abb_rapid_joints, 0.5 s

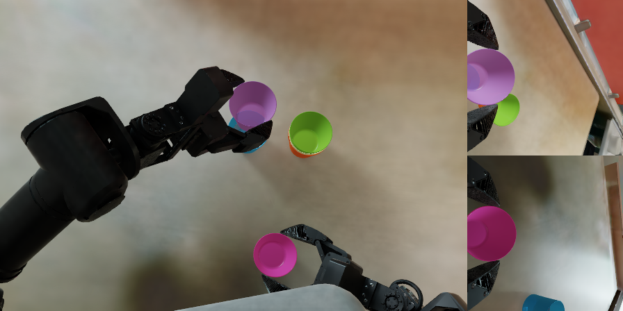R joints 33 -46 22 -129 0 17 30, 201 -53 84, 26 75 -61, 94 -33 1, 78. L joints -18 33 -30 -128 38 66 -4, 442 2 213, 49 -62 -62, -79 -62 0, 78. Camera 186 16 1046, 19 2 -98, 9 -100 0
T_ROB_R: MoveAbsJ [33.1,-45.8,21.6,-128.6,-0.2,16.8,29.8], vmax, fine, tool0;
T_ROB_R: g_MoveTo 77.8;
T_ROB_L: MoveAbsJ [-18.0,32.6,-29.8,-128.5,37.6,66.1,-3.9], vmax, fine, tool0;
T_ROB_L: g_MoveTo 77.7;

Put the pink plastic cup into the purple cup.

T_ROB_R: MoveAbsJ [39.3,-48.3,14.3,-143.3,-4.2,27.5,27.8], vmax, fine, tool0;
T_ROB_R: g_MoveTo 65.2;
T_ROB_L: MoveAbsJ [-24.7,22.8,-38.3,-123.8,35.2,70.0,-1.0], vmax, fine, tool0;
T_ROB_L: g_MoveTo 65.2;
